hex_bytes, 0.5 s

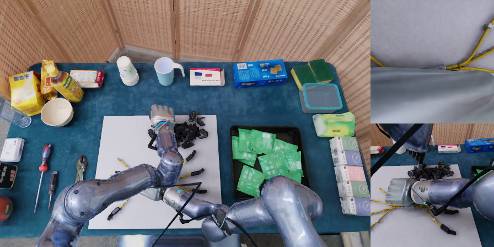R -112 813 95, -1 100 1, -98 -1 19, 10, tips -21 94 110, -38 109 135, -48 81 99, -53 75 77, -67 75 62. L -77 787 293, 0 99 -11, 0 11 99, 29, tips -1 90 120, 16 117 146, 21 86 90, 34 80 75, 51 84 68. Camera 840, 0 93 37, 100 0 0

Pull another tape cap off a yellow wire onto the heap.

800800800800800800E9480080080080080080080080080080080080080080080080E7436878047FE7F89588067EA8237FF82B80D800800800800800800800800800
